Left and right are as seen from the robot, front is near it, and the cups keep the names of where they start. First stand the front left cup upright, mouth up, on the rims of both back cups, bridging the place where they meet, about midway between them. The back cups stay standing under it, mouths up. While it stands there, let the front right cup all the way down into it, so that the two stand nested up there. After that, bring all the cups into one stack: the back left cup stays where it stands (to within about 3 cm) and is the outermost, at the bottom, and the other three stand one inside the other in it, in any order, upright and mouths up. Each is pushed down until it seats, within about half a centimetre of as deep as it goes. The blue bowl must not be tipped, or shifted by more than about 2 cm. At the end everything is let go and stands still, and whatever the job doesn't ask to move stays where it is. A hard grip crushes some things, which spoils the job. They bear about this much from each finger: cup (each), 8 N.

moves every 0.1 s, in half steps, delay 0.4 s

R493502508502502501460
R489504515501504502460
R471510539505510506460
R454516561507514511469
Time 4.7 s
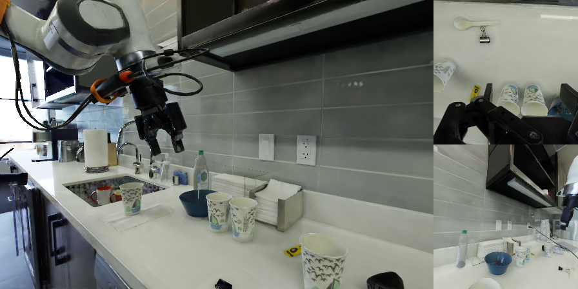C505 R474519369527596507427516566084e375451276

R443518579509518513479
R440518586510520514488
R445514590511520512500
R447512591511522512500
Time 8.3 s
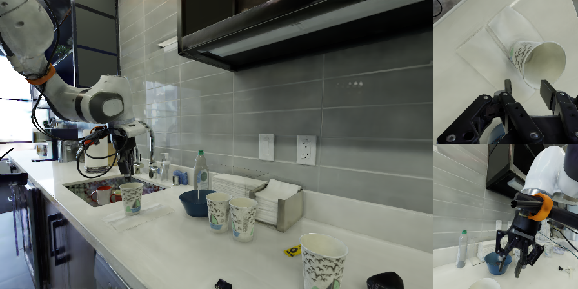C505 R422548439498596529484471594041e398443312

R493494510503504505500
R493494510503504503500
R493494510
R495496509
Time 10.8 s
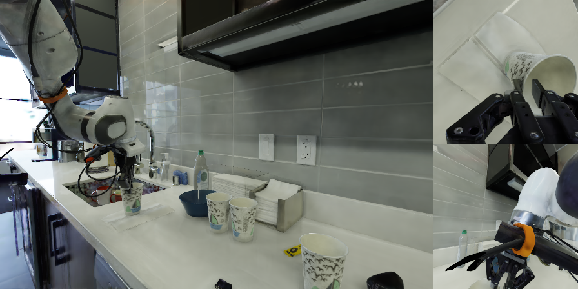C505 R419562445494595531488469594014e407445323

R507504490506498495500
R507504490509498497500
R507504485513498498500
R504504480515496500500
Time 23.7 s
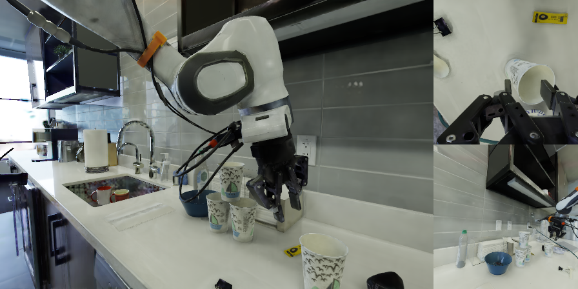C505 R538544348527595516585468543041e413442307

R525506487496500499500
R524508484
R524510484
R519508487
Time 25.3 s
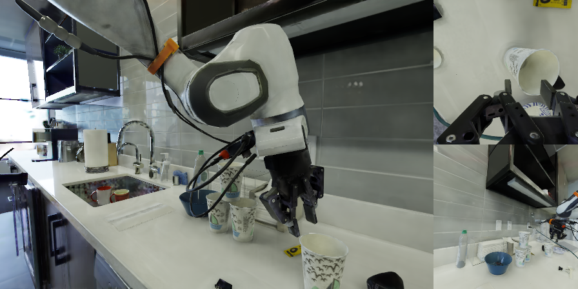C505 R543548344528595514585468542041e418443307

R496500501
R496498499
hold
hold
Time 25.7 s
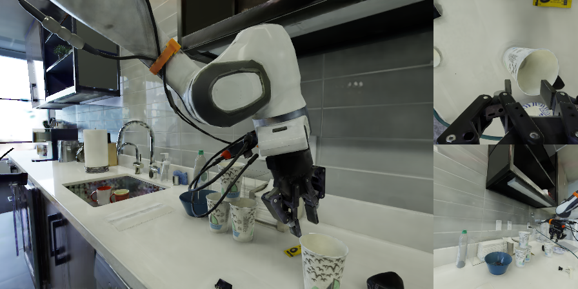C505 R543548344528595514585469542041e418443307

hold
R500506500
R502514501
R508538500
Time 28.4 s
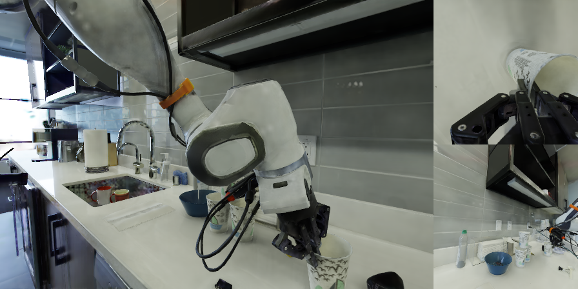C505 R549564344539590518581457540008e429446309

R481446494501500496500
R478430491499500502500
R472416489498500506500
R469406486497500510500
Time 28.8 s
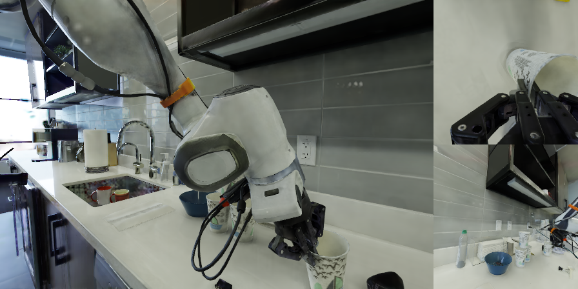C505 R548564345544587522578451538008e428446309

R473416486497502510500
R477432487497502510500
R483460488498504508500
R488482492498504506500
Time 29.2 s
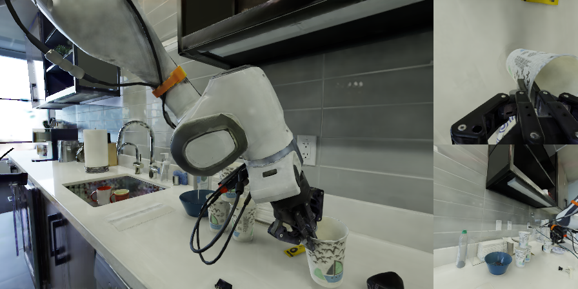C505 R547554345544587522578451540008e421444308

R492494493
R492498493
R494498494
R494498494
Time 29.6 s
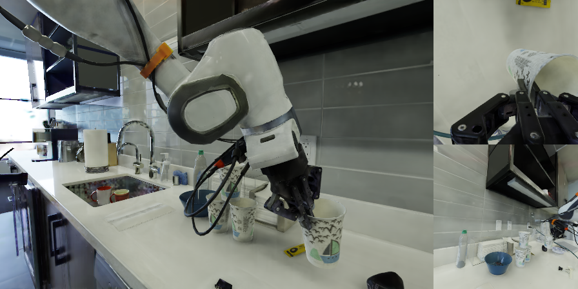C505 R545545344542588521579453540008e414443307

R495496496
R496494499
R498494501
R497494503
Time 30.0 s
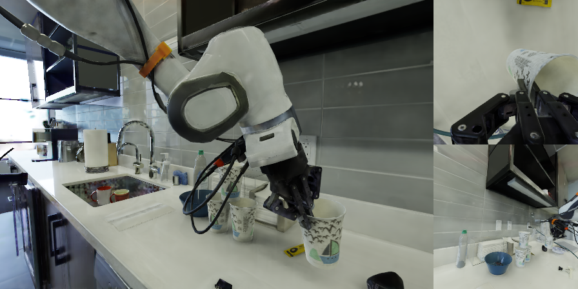C505 R545546343541589520580454540008e414443307

R498498501
R499500502
hold
hold
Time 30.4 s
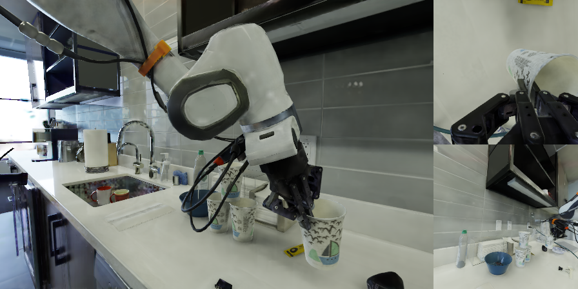C505 R544545343540589520580455539008e413443307

R496496505499498502500
R495492511499496502500
R486474527498492501500
R479460542498490501500
R466438563498488501500
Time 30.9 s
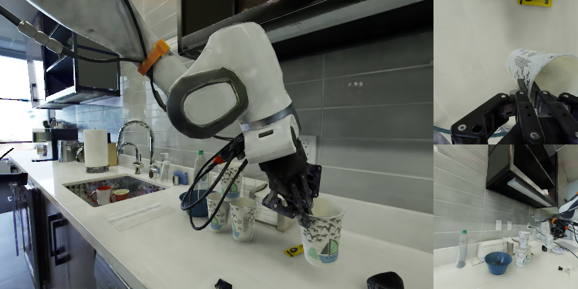C505 R544545343540589520580455539008e413442307

R458424577499486504500
R450412589499486504500
R446408594499484504500
R446408596497484503500
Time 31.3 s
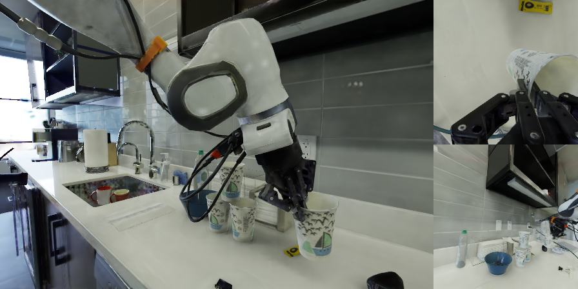C505 R542542347538590520579457543008e411442307

R446410596499484504500
R448412595499484504500
R450412596499484504500
R451412598499484504500
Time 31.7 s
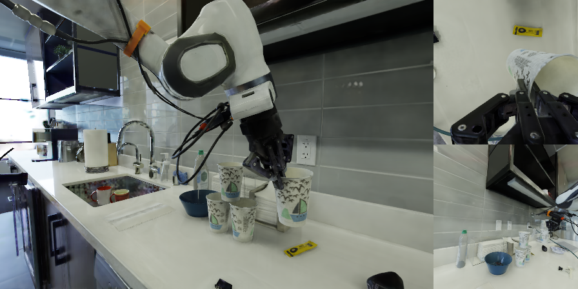C505 R534528361535591521576459550008e403442307

R453414601499484504500
R455428599499484504500
R458444596499486504500
R463460587501488504500
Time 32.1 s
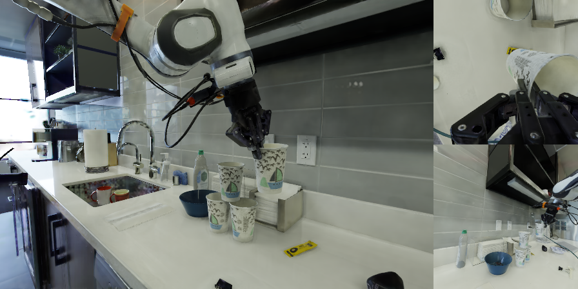C505 R526516373532592522574461556008e398442307

R465476588500488506500
R467488586500488506500
R472496584500488506500
R483500570503490505500
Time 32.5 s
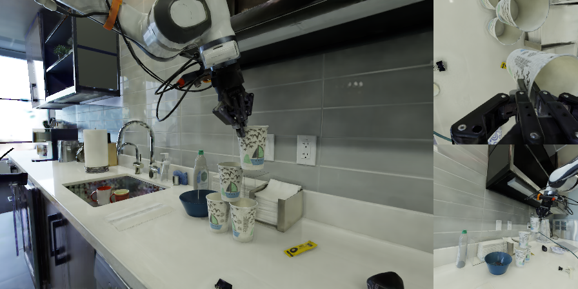C505 R518505386529593522570463561008e396442308

R488502561503490505500
R490502553503492505500
R489502549501492504500
R490502547501494502500
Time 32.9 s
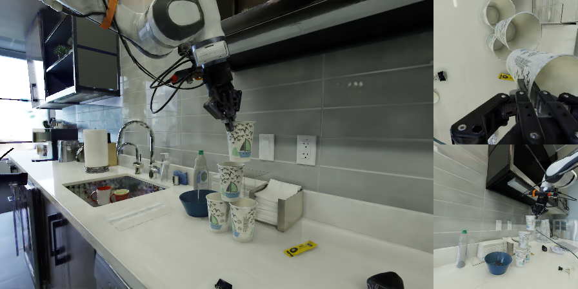C505 R511502397526594522567465565008e397442309

R491502543501494502500
R492502539503494503500
R495502538503494503500
R495504536503492505500
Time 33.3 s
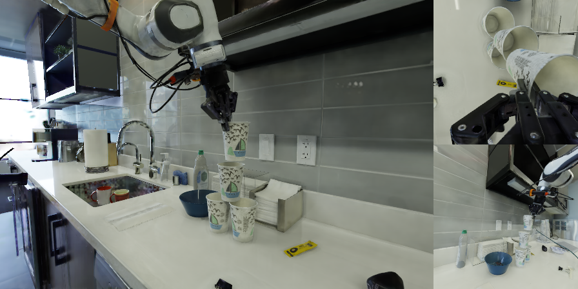C505 R509502401525594523566466567008e399442310

R495504536503492505500
R496502532503494503500
R498502529503494503500
R499502525503494503500
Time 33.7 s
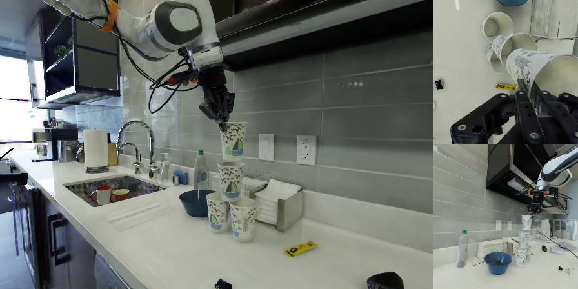C505 R508502404525594523565467568008e400442310

R501502523
R501502523
R502502521
R500502519
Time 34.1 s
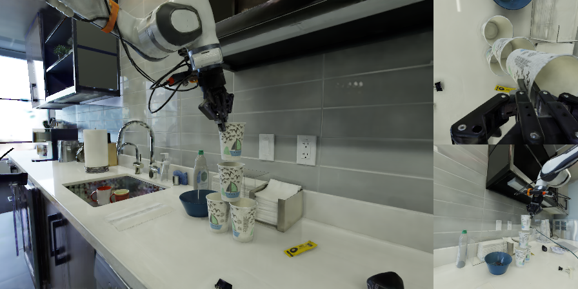C505 R507503405524594523565467569008e401442311

R503500511
R503500505
hold
hold
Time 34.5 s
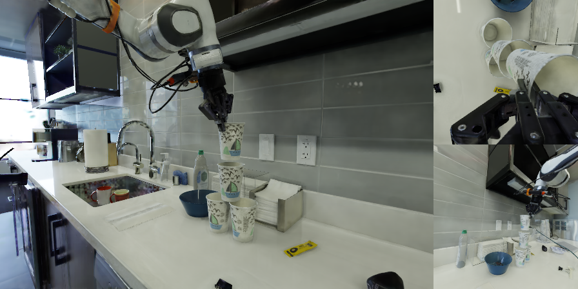C505 R507503407523594524564467569008e401442311

hold
hold
hold
hold
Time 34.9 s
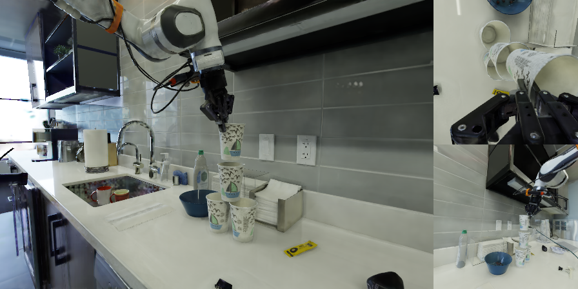C505 R508503408522594524564467569008e403442311

hold
hold
hold
hold
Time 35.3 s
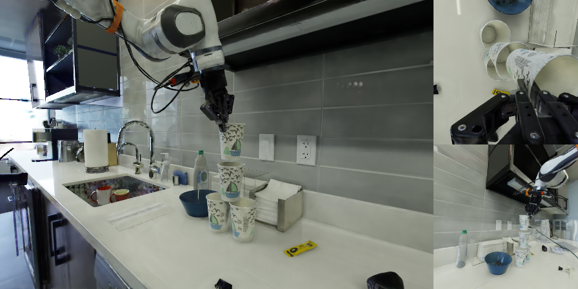C505 R508503408522594524564467570008e403442311

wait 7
R501514498496500499500
R503524497492500500500
R503548497492500500500
R504568499492500498500
R508586502495500496500
R511594505495500494500
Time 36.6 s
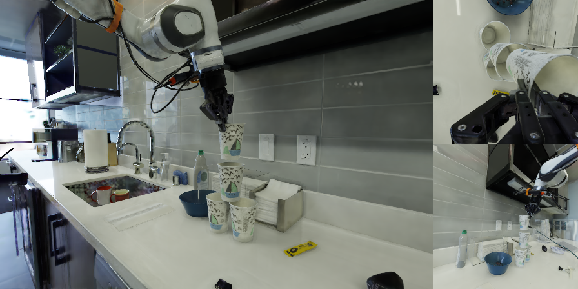C505 R507503408522594525564467570008e403442311

R512588508495500494500
R510578507497500495500
R510562509498500493500
R510552509498500493500
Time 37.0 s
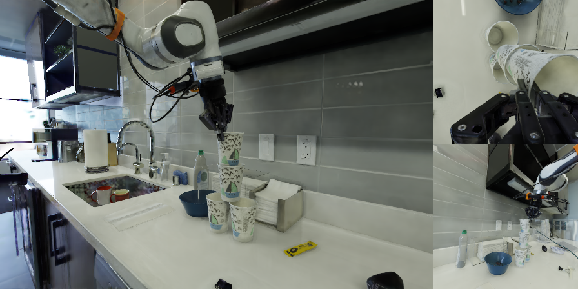C505 R506512407520595523564470570008e404442311

R509542511498500493500
R509536511498500493500
R509526513500502494500
R509516513
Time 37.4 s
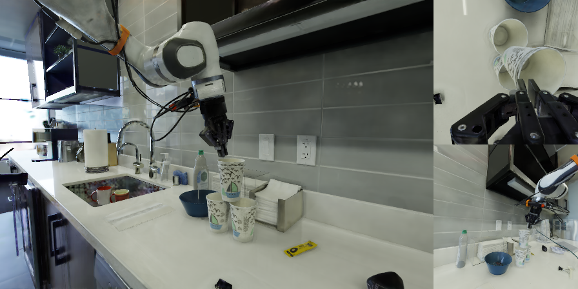C505 R507523407519596522564471571008e406442312

R509510513499502496533
R507506512499502496533
R507506512499502496530
R507506512499502496521
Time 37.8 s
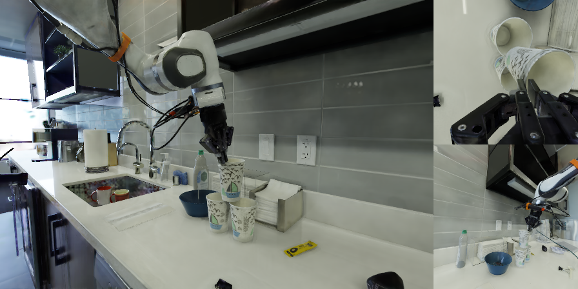C505 R507527406520595522564470571008e406442312

R505498510499502498512
R503488505
R500468500498502501500
R499448496496502505500
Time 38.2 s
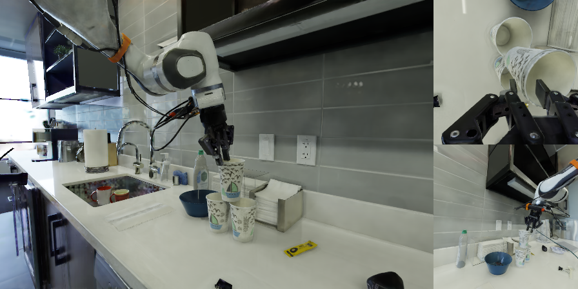C505 R507527407521595522564470571033e406442313

R496444493496502507500
R495446490496502507500
R497460491496502505500
R497474491
